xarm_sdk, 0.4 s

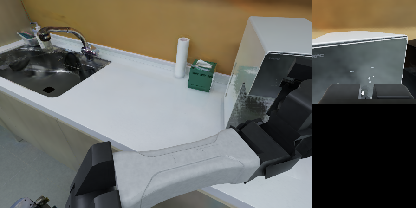R 512 -337 279, 99 -10 3, -10 -99 -3, 0. Camera 70 -210 544, 67 36 -65, 47 -88 0
arm.set_servo_cartesian([511.5, -337.0, 278.8, -38.1, -87.6, -147.5])
arm.set_gripper_position(0)

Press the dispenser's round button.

arm.set_servo_cartesian([519.3, -335.7, 284.0, -20.7, -87.5, -165.3])
